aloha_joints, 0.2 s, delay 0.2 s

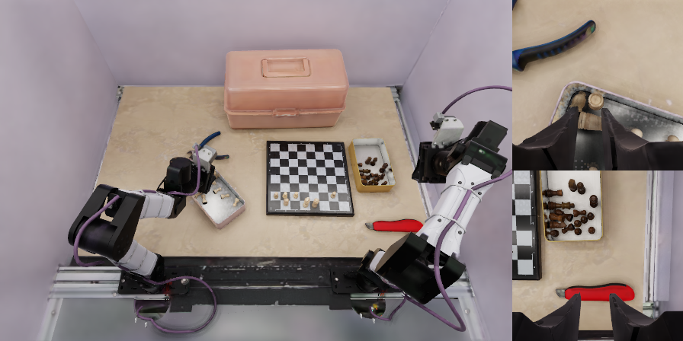R joints -38 70 74 -65 -21 -33, 235 -431 225, 57 0 -82, 0 -100 0, 28. L joints -18 88 24 34 10 7, 335 165 35, 74 -43 -51, -51 -86 0, 23. Camera -162 13 956, 49 0 -87, -1 -100 0
[-0.316, 1.535, 0.411, 0.592, 0.173, 0.119, 0.26, -0.669, 1.220, 1.295, -1.130, -0.366, -0.573, 0.31]

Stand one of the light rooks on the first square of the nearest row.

[-0.332, 1.566, 0.428, 0.628, 0.165, 0.105, 0.25, -0.669, 1.220, 1.295, -1.130, -0.366, -0.573, 0.32]
